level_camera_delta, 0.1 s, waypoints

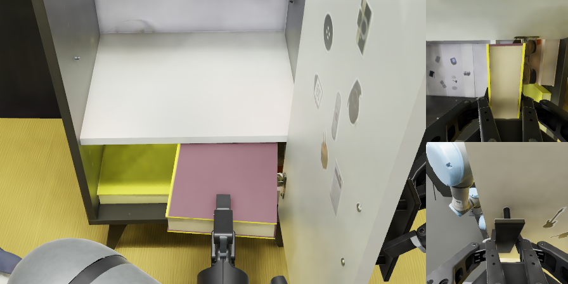R 182 489 348, -77 64 -6, -8 -1 100, 32. L 16 719 553, 2 -6 100, 1 100 6, 44. Camera 1013, 0 72 70, 100 0 0

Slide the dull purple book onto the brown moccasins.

R500500500500501500468 L500500506499500500460
